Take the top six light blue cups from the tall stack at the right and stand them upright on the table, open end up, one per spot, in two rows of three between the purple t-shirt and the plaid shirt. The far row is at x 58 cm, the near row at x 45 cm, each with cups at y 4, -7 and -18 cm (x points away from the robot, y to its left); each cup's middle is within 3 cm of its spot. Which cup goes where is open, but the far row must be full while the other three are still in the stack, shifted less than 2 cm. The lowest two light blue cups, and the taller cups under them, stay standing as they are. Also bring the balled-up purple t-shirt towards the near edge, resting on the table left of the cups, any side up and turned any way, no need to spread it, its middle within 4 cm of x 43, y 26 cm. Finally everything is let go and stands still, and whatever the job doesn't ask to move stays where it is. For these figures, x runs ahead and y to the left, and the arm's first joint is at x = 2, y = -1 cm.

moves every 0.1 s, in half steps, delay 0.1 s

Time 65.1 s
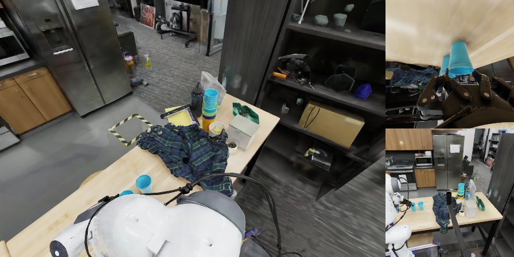C547 R429703333517570570403500524074e502580259

R501508487
R505504490
R505502492
R506502493
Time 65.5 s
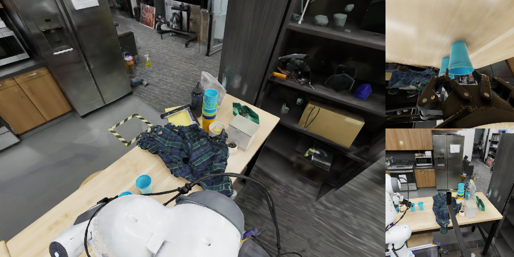C547 R428704332516570569403499523074e502580259

R506502493497498499515
R506502493497498499515
R506502493497498499515
R506498498499500498507
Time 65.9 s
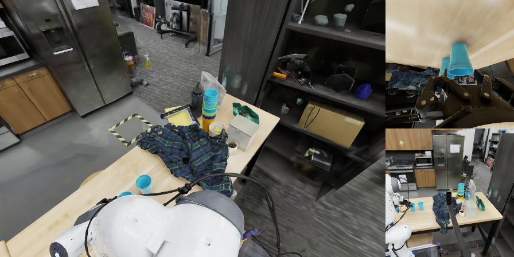C547 R428705331516571569403500523085e502580259

R501492502
R500488504
R500488504
R500490504
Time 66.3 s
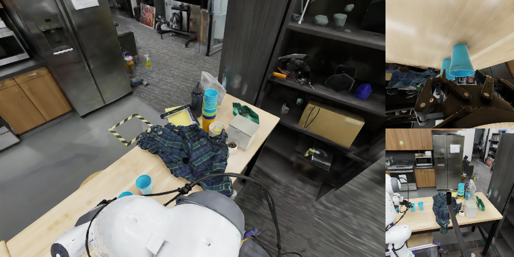C547 R429705331516571569402500522088e502580259

R501494502
hold
hold
R503480501
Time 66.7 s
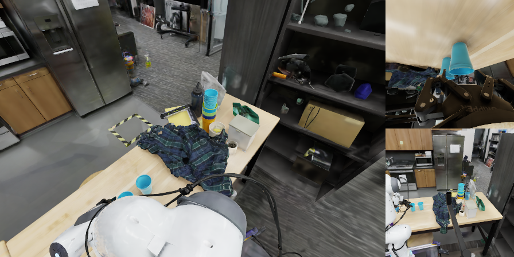C547 R428704331516571569402500522088e502579258

R501458502
R505418509
R509384514
R529382538
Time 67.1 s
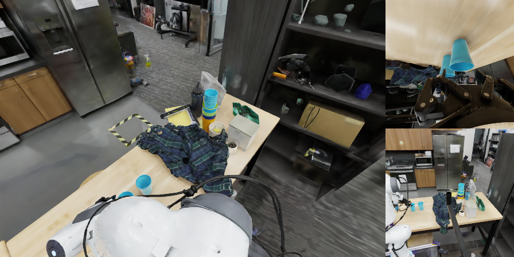C547 R429698332517571568403501523088e505578256

R550394558503496501500
R566430573
R573464575500494500500
R570486572498492501500
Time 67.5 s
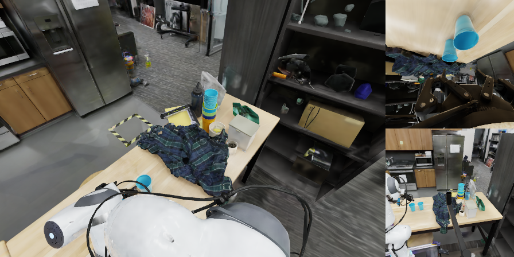C547 R435682340517570569403501523088e514574251

R549496552499490503500
R545490551501488502500
R544480554503488501500
R551470562503488501500
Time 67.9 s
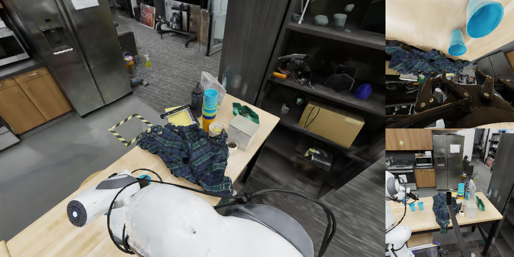C547 R443680350515571568402501521088e518572251

R541474553503488501500
R552458564503486501500
R562444575503484501500
R575428591503482501500
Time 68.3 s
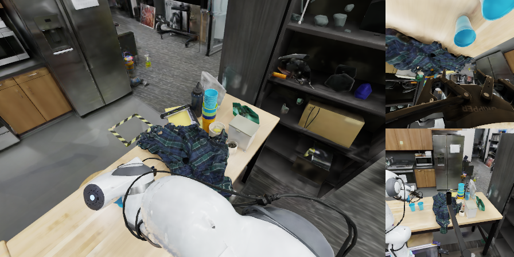C547 R451675359512571569401501517088e522572250

R583418601503482501500
R583414601503482501500
R579414601500482500500
R573414603500482500500
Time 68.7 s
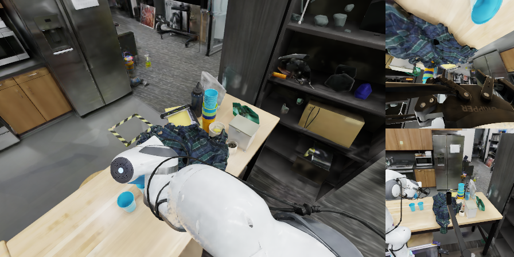C547 R464663374507571570400500510088e528571249

R572416605500482500500
R563428598502486499500
R553440589502488499500
R544452582502490499500
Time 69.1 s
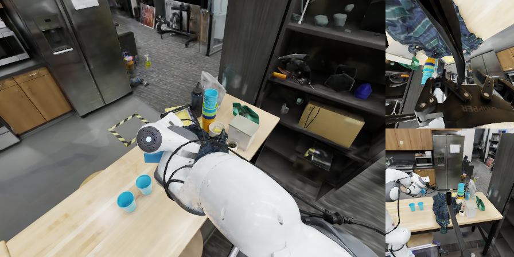C547 R477650387502571570400500503088e532571248

R526470563502492499500
R528478569502492499500
R533484577502494499500
R542482589501494497500
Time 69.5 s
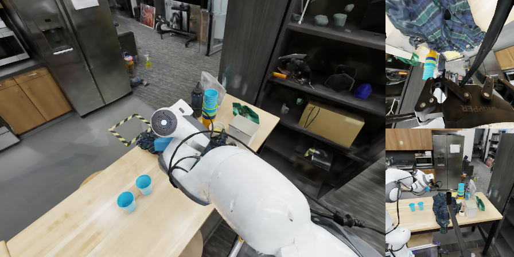C547 R483643395499571570400499500088e533571250

R534488579
R536494583
R537500587
R544500594
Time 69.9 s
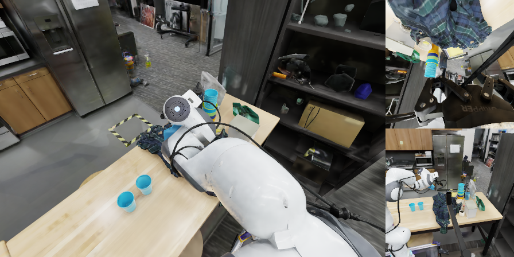C547 R491640403498572570400499498088e531572254

R538502584
R540506588
R540510590
R547510598
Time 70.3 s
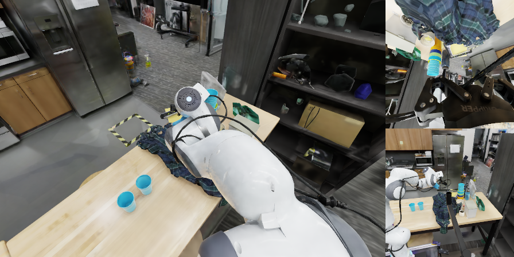C547 R498639412498572569400499498088e529573259

R539510586
R540512590
R541512591
R546512598
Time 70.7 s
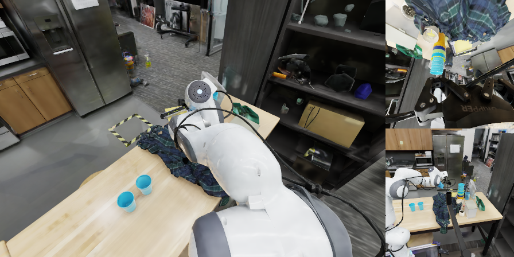C547 R506639422498572570400499498088e527575266

R537512587
R538514588
R541516591
R547516598
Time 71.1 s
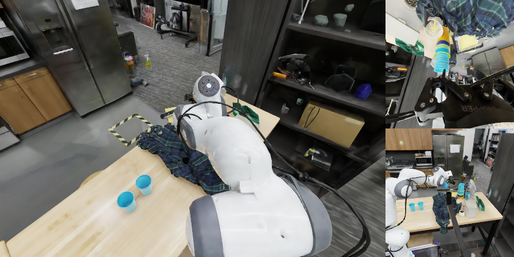C547 R513639431498571570400499498088e526579273

R540516583
R541518585
R536518583
R535518581
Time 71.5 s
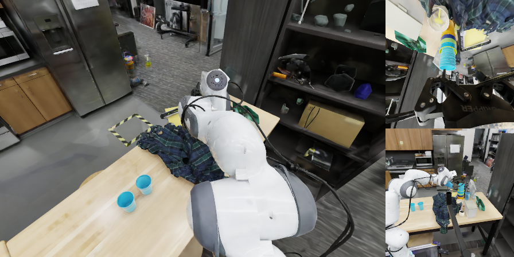C547 R521639440498570571400500498088e526583281

R533518575
R525518565
R519518557
R515518550
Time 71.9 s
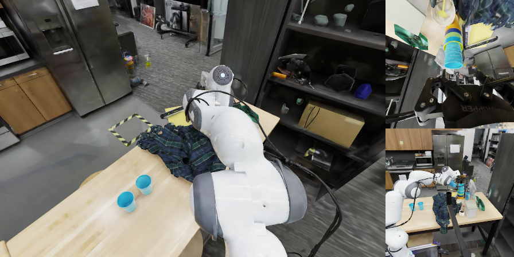C547 R526639448499570571400500498088e527587287

R512518544
R511518541
R510518537
R509518535
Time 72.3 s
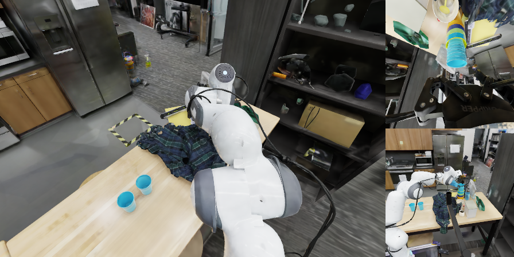C547 R528639452499570571400500498088e528590290

R511520534
R508520531
R505520526
R501520521
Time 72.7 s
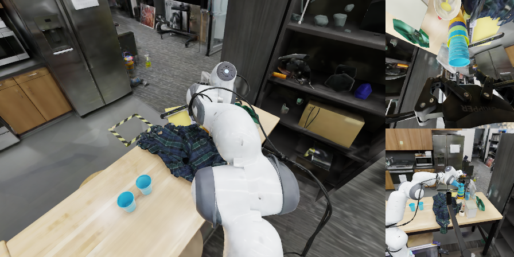C547 R530639454499570571400500498088e528592292

R498520518
R497520516
R499520515
R500518513
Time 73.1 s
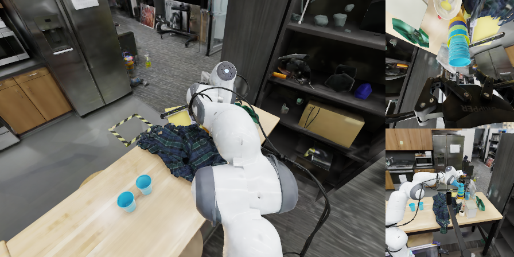C547 R530640455499571571400500498088e529593293

R502512510
R500506506
hold
R497496499
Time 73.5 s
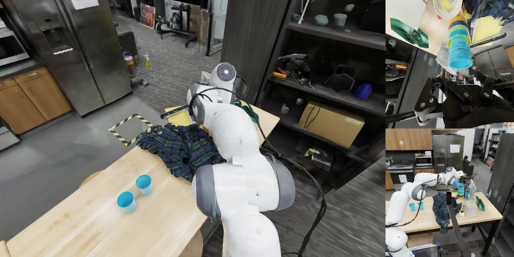C547 R530642457498571570400500498088e529595295

R499496496
R500498496
R500500496
R500500496
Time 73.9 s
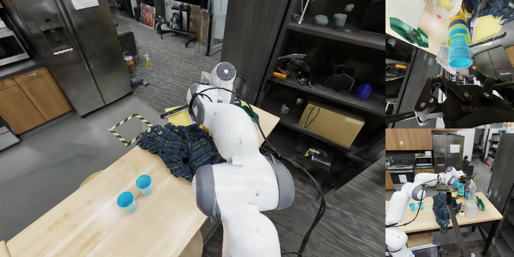C547 R530642457498571571400500497088e529595296

R500500496
R500500496
R500500496
R500500496
R500500496
R500500496
R500500496
R500500496
R500500496
R500500496
R500500496
R500510500
R499520503
R499518503
R498520507
R498520511
R497522514
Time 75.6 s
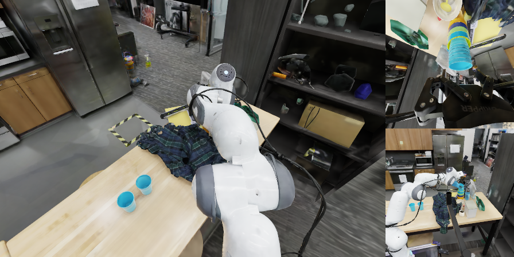C547 R530644456498572570400500498088e529595296

R497520516
R496520518
R497522520
R497520520
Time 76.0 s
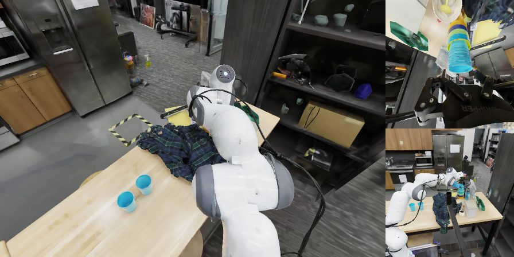C547 R530646456498573569400500497088e529595296

R497516520506500500500
R497510520506500500500
R499506520507500502500
R499504520507500502500
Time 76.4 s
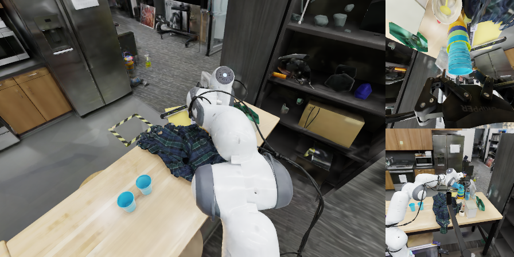C547 R530648456498573568400500497088e529596296

R499504520507500502500
R501504519506500500500
R500504517
R501502515
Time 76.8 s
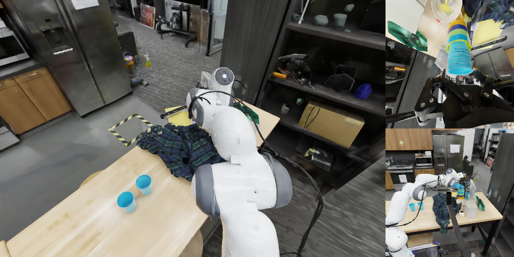C547 R529648457498572569400500497088e529596297

R500498511
R499494509
R498494507
R499496503
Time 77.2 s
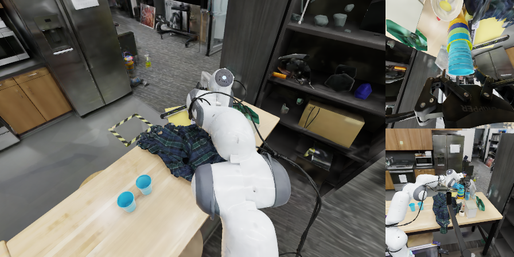C547 R530649458499571570400501498088e529597298

hold
hold
hold
R499502498498500501472
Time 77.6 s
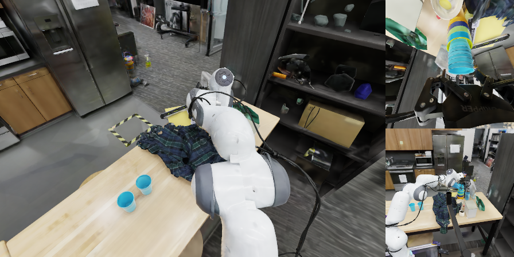C547 R530648459498571571400500497088e529598298

R499502498498500501472
R499502498498500501474
R499502498498500501484
R499502498498500501486
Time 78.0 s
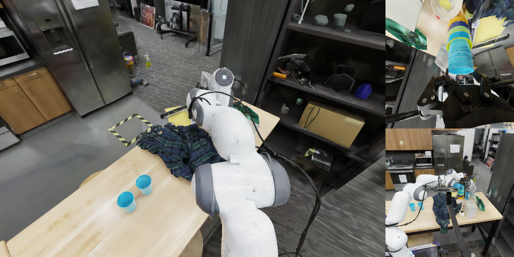C547 R530648459498571571400500497074e529598298

R499502498500500500486
R499502498500500500486
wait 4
R499492498
R499484498
R499458498
R499434498
